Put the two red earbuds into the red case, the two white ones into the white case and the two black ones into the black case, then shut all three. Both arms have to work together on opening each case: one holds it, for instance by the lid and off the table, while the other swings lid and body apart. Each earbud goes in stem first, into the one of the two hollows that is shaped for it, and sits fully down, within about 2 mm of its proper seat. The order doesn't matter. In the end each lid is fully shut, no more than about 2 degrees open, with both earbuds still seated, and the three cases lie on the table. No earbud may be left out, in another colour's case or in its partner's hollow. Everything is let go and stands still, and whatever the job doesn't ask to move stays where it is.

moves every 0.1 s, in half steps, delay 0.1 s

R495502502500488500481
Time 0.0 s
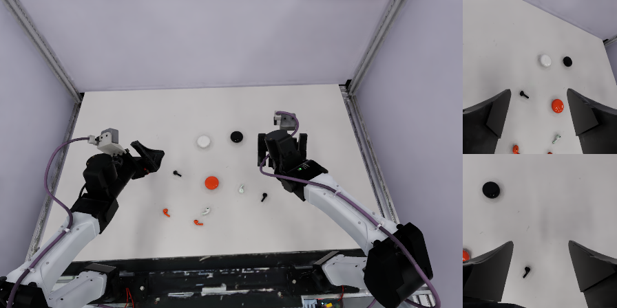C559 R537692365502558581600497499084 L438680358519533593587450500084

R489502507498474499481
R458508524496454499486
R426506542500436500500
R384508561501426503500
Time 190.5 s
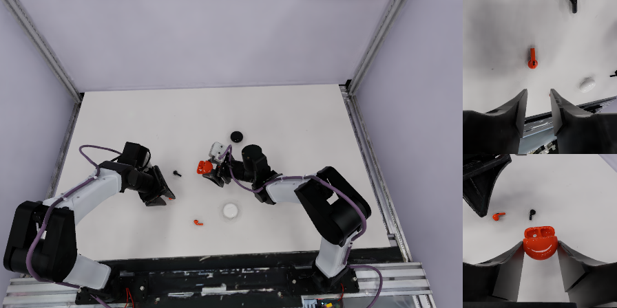C559 R474707359407525528526489596049 L448715339525594523586468540034

L486476542571486563500
L482472545574484562500
L482468547576482560500
L480466546579482559500
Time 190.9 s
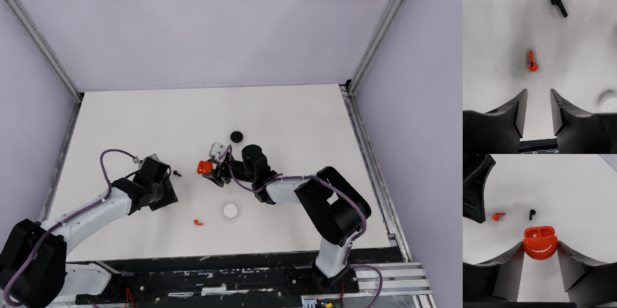C559 R474707359407525528526489596049 L450715338500588547594484530034

L480462546582482558500
L478458545577482548500
L478456545570482541500
L479470541552482527500
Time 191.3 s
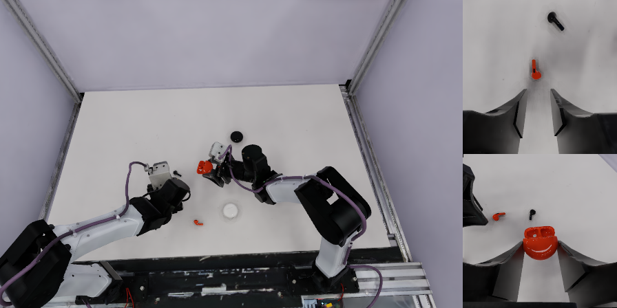C559 R474707359407525528526489596049 L451716338480569569596501526034

L484486535539484516500
L486486527529488508500
L492480523524490504500
L495474520520492503500
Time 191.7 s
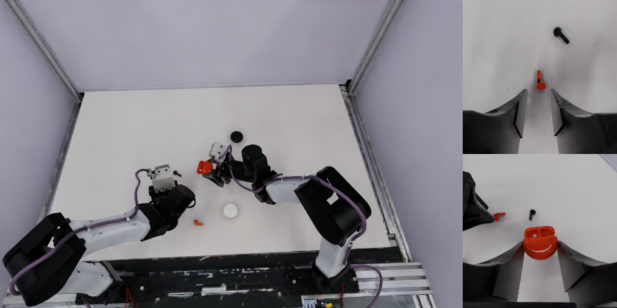C559 R474707359407525528526489596049 L449718340472559576595506530034

L498472518518494502500
L497474514516494503500
L495476513516494503500
L496478511514494503500
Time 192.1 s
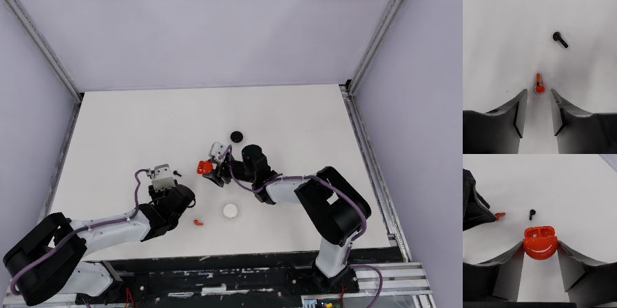C559 R474707359407525528526489596049 L449717341471556578595505531034

L497482508512496502500
L496488505508496503500
L497492501
L498496499
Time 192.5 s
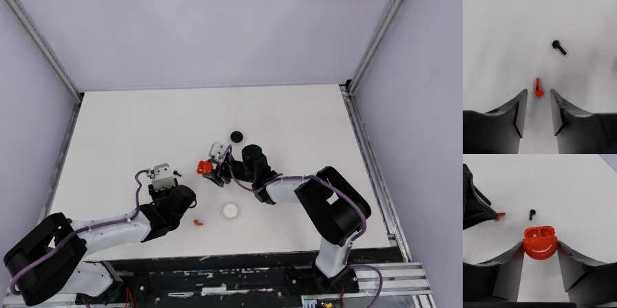C559 R474707359407525528526489596049 L449715342469552580594504534034

hold
hold
hold
L502514501499510497500
L501524503498518499500
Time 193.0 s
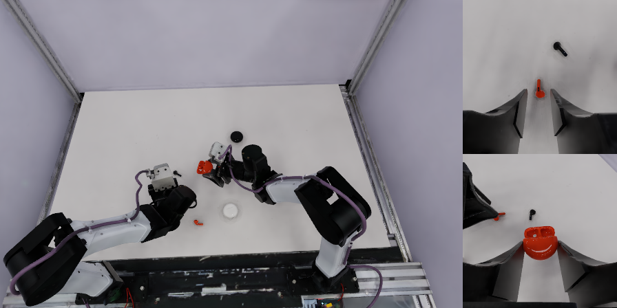C559 R474707359407525528526489596049 L449715343468551580594505534034

L502526505499520497500
L510524508499516496500
L514518513501510492500
L513522511500508494500
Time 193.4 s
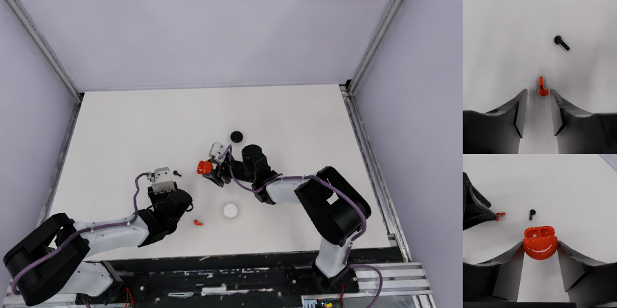C559 R474707359407525528526489596049 L448718342473550582596506528034

L507530505498506495500
L504530501495504496500
L504528501495504496500
L505526504495504496500
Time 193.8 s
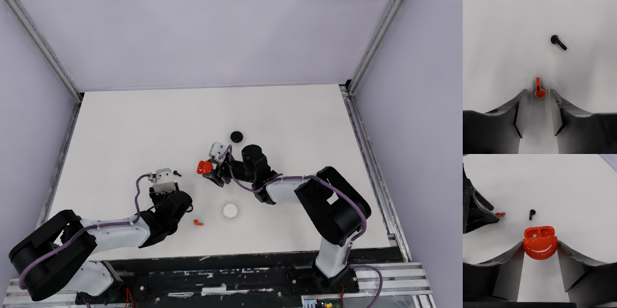C559 R474707359407525528526489596049 L449720342474549583596505527034

L503524503495504496500
L502522501495504496500
L502516501495502496500
L502514501495502496500
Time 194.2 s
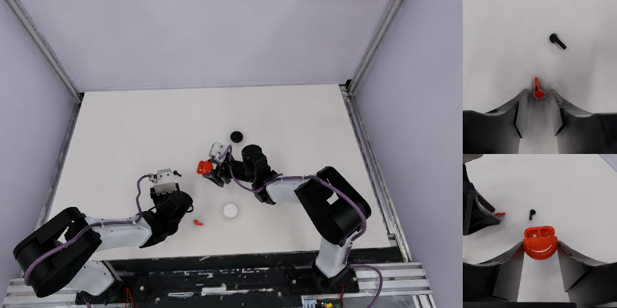C559 R474707359407525528526489596049 L449721342475549583596505526034

L502514501495502496500
L502514501495502496500
L502514501
L502510501
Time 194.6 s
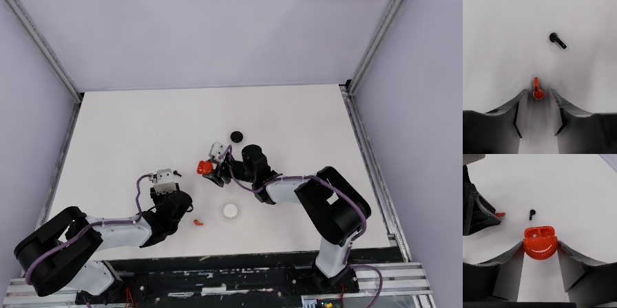C559 R474707359407525528526489596049 L449722342476550583596504526034

L502506501
hold
hold
hold
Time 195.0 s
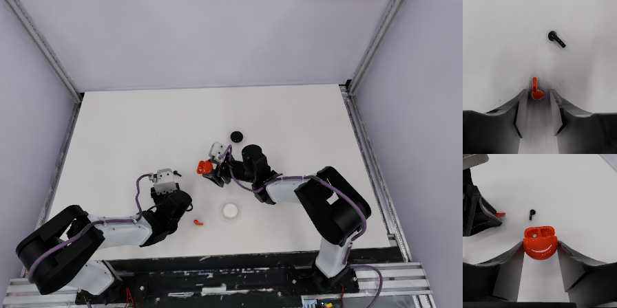C559 R474707359407525528526489596049 L450723343477551583597503525034

hold
L497502497499500502467
L497502497499500502467
L499502497499500502478
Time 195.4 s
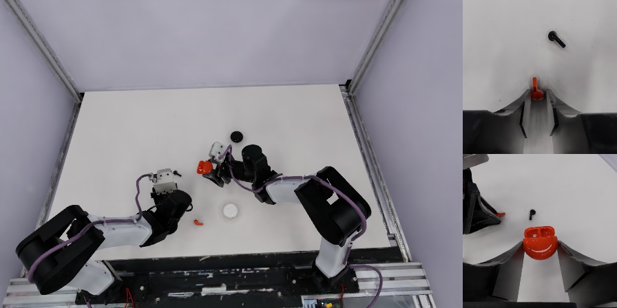C559 R474707359407525528526489596049 L450723343477551583597503525019

L499502497499500502486
L499502497499500502486
L499502497499500502486
L499486497
L499470497
L499440497
L500412500
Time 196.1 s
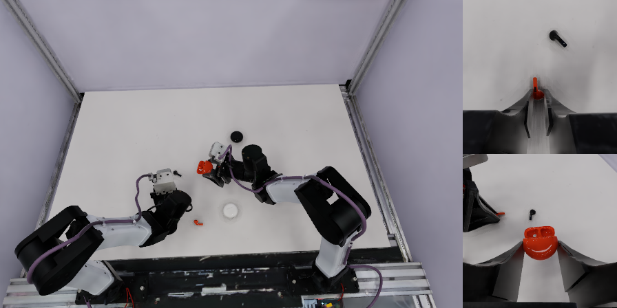C559 R474707359407525528526489596049 L449722342476552582597505525016

R492494499499490508490 L490402499496510494490
R484486499499480516490 L473408493491520490490
R446462492496466528490 L440410479479536488490
R412438486494456536490 L424406469470550490490
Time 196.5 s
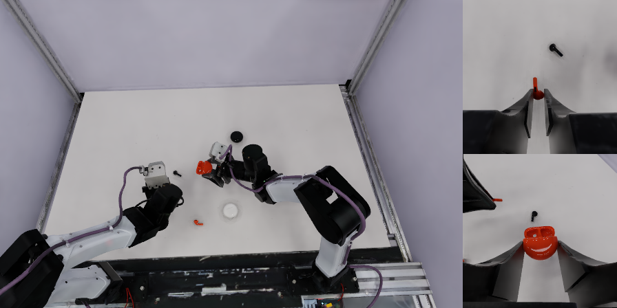C559 R473706359406523524523491597049 L446709342481553583597500523016

R386416480494452540490 L428396464463564489490
R375404469494450542490 L446386466460574486490
R376406461492446542490 L472374476457584483490
R380414461489444543490 L487370476457592479490
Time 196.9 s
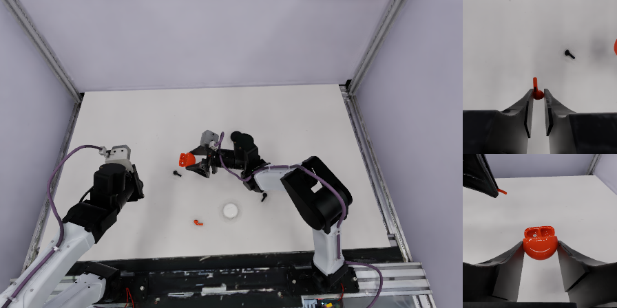C559 R458695360400505506506494600049 L428690342497563578599494508016

R416440469488450536490 L514380479453596475490
R447460475487458531490 L534388482453598471490
R479482476489470519490 L574410488452600467490
R491488478494480513490 L603426491454598463490
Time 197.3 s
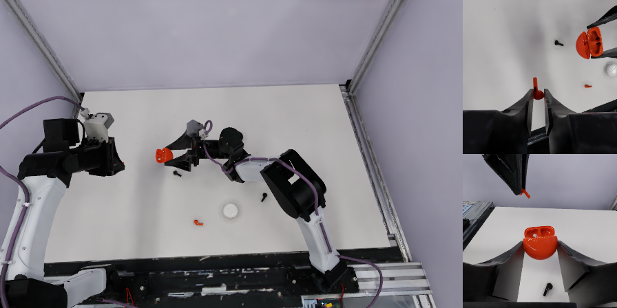C559 R444685358402486485485497599049 L422672347526577558596485477016

R498492482496488505490 L615456487459582465490
R498492489499494504490 L615478481464566469490
R496500494 L598498468476544477490
R495502496 L577500474489526482490
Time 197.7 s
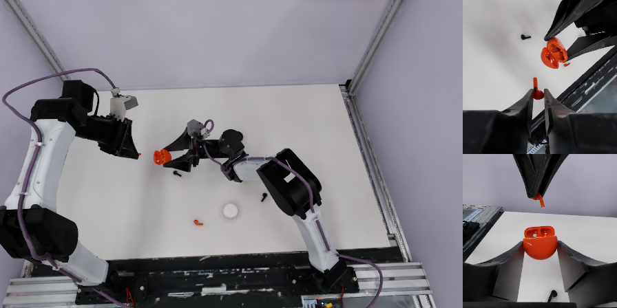C559 R444683356404482480480498598049 L434669352551582527580467449016

R494504498 L557500482499512485490
R494506498 L549504487500508487490
R496510499 L538494494504504489490
R496508499 L532480498506502487490
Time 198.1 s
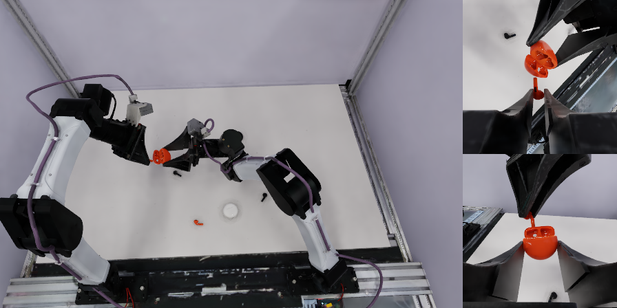C559 R444683356404481479480498598049 L440673350555582518575462446016

R496506499 L526474498506502487490
R497504497 L526472498506502487490
R497502497 L526470498508502488490
R497502497 L526470498508502488490
L526472498508504488490
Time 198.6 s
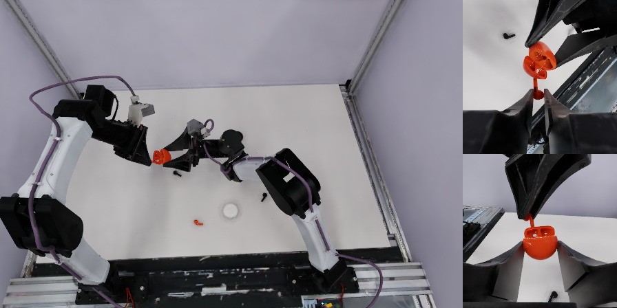C559 R444683356404481480479498598049 L441674350554582518575462447016

R497502497 L524474498508504488490
R497502497 L523478500506504489490
L519486500503504491490
L506498500
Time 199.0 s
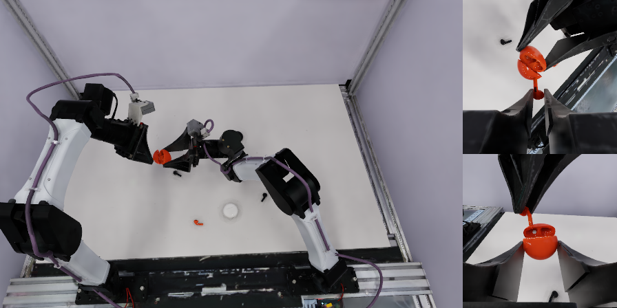C559 R444684355404482479479499598049 L443670349558579520573461444016

R500496500 L494504500
R504496506 L487508500496498505490
R507496511 L485508499495498507490
R507496511 L485508499496498505490
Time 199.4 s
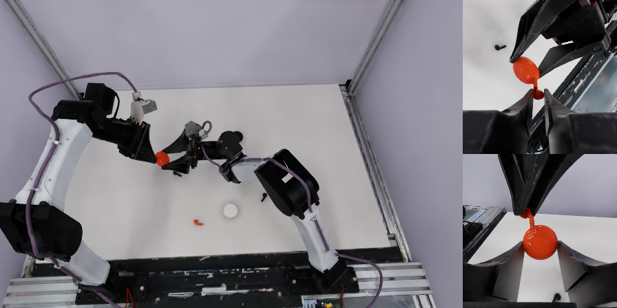C559 R443684354404482478478499598049 L445669349561576520571459443016

R506496508 L487508500496498505490
R506496508 L490508499496498505490
R504496508 L490508499496498505490
R502496505 L491506501498498506490
R503496503 L491506501
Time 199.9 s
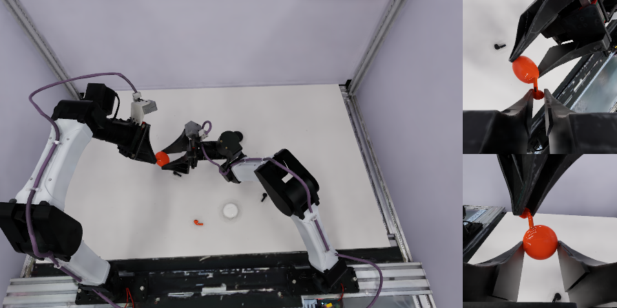C559 R443684354404482478478499598049 L445670349561577519571458443016

R503494503 L493504502
R500494500 L495502502
R500494500
R500494500
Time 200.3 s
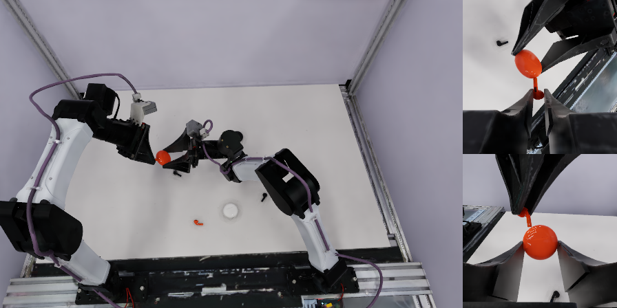C559 R443685355404482479479500598049 L444671349559579519572460444016

R499494497
R501494498
R498494499 L506490500506508500490
R500494500 L510484501511516504490
R500494500 L525474509511516504490
R498494499 L535474514508512503490
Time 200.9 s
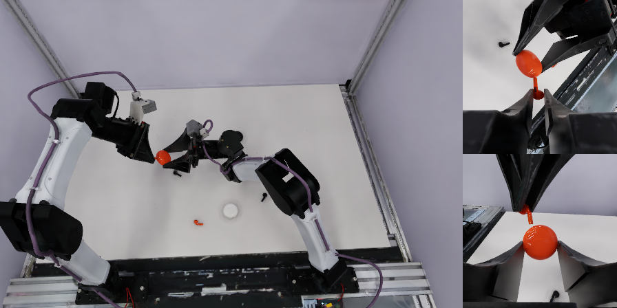C559 R443685355404482479479500598049 L444669350558578521572462441016

R500494500 L535484510501508503490
R501494498 L535502508497504503490
R499496497 L531512509494502504490
R501496498 L528514510494500504490
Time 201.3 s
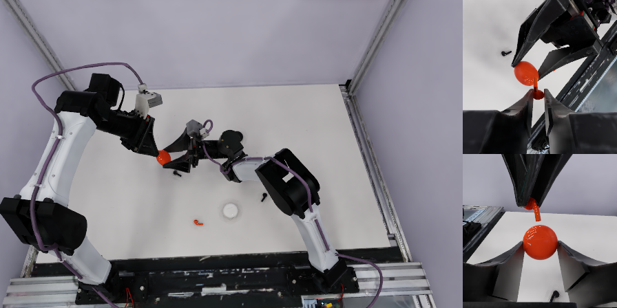C559 R443685355404482479479500598049 L448666352558578521569465437016

R501496498 L528514510
L525514509499498504490
L523514508
L521516512501500504490
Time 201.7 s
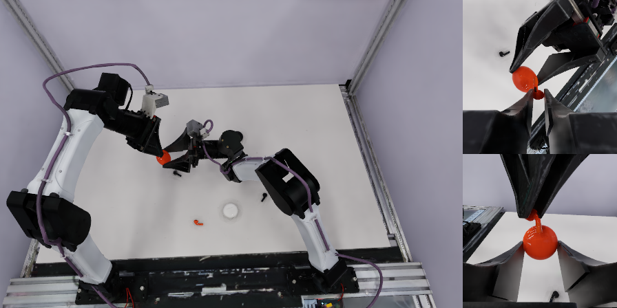C559 R443684355404482479479499598049 L450668353557580519570465438016

L519516511
L516518508
L516518508
L514510507
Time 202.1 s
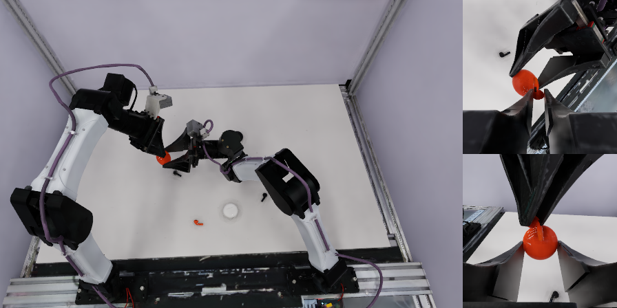C559 R443684355404482479479499598049 L451670354555581518571466438016

L515510505
L514510503
L513510500
L513510500
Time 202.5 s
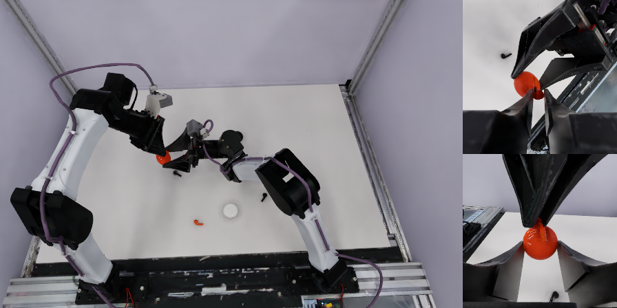C559 R443684355404482479479499598049 L451670355555581519571466438016

L513510500
L511510499
L507508498
L502504501
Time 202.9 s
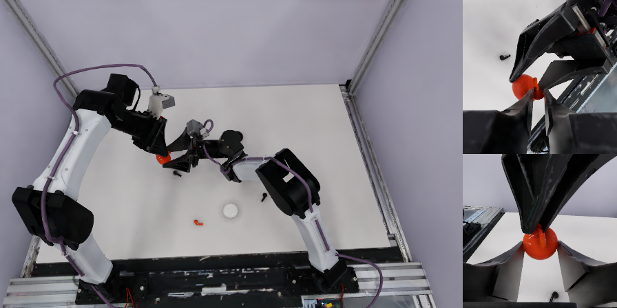C559 R443684355404482479479499598049 L453671355555581519570466437016

hold
hold
hold
hold
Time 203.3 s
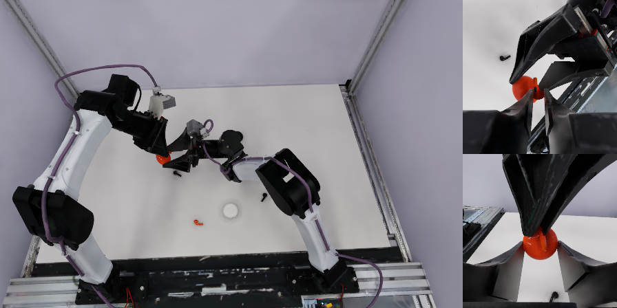C559 R443684355404482479479499598049 L453671355555581519571466438016

L495500496503500499490
L492500497
L487506495
L479508495
L477510492
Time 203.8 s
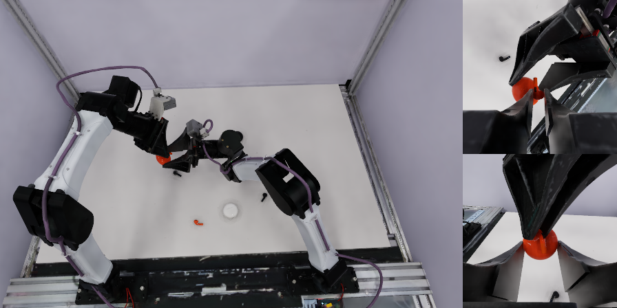C559 R443684355404482479479499598049 L454673355556581519570466438016

L474510491503500497490
L469506491503500491490
R501498503 L467502493505500485490
R501496503 L467498493506502477490
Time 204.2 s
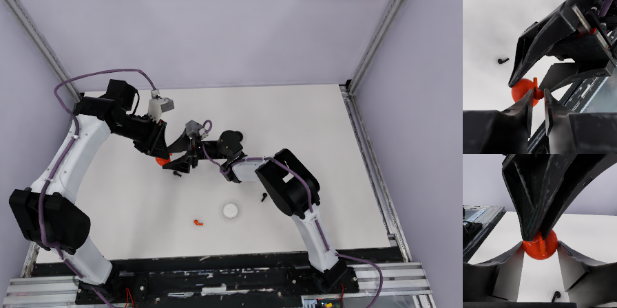C559 R443685355404482479479500598049 L453673354560577520568463437016

R501494503 L467496493509504469490
R502494505 L468494493511504463490
R502496505 L468494493511504462490
R501496503 L477496494509504474490
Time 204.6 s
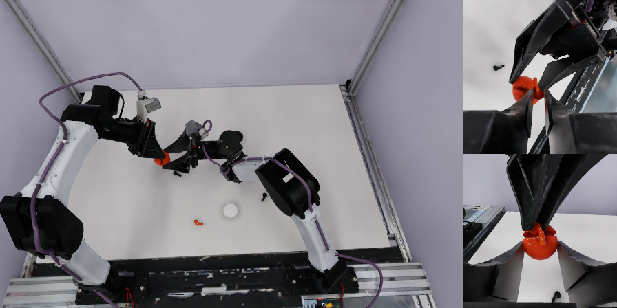C559 R443685355404482479479500598049 L449671353573565522561454435016

R500496500 L486498497507504486490
L498492499508506490490
L498494499506504494490
L496494499506504496490
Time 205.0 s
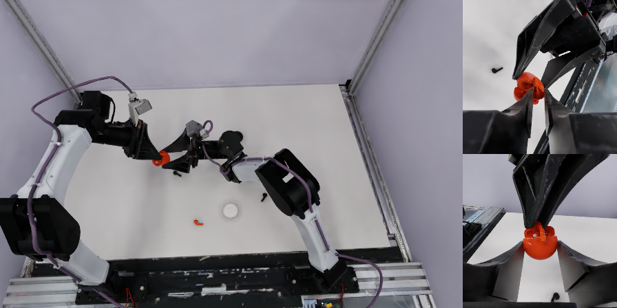C559 R443684354404481479479498598049 L447672353577559523557451435016

R499504502 L496496499503502497490
R499504502 L494494498
R499504502 L496496499
R497504501 L497496497
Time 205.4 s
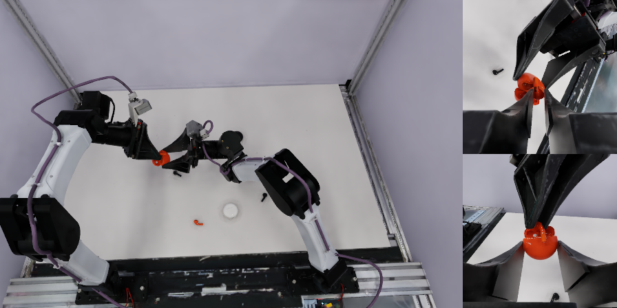C559 R443683354404481479479498598049 L447672353578558523556451433016

R497504501 L499498496
R497504501 L499498496
R499504502 L499498496
R499504502 L501498496
R499504502 L501498496
R497504501 L501498496
L501498496
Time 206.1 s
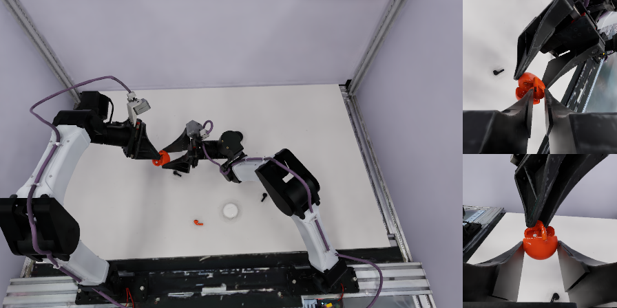C559 R443683354404481479479498598049 L446672353578557524556451433016

hold
hold
hold
hold
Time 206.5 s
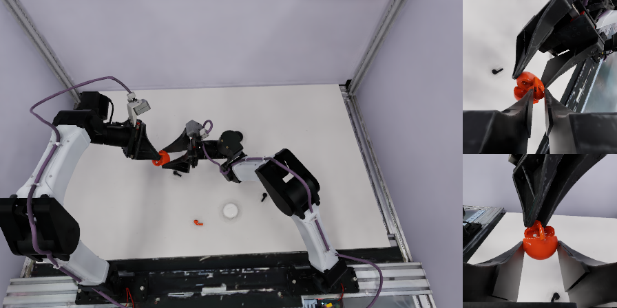C559 R443684355404482479479499598049 L446672353578558523556451433016

L499492496499500504490
L497486490495500507490
L491482484493500519490
L486476485496498530490
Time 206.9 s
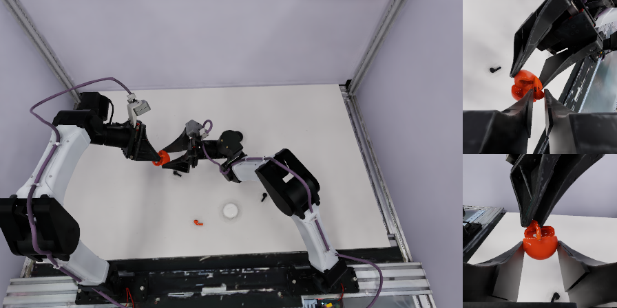C559 R443684355404482479479499598049 L446671352578559522556449435016

L483480488490494535490
L483490488482488534490
L488500487478484528490
L491508490474482525490
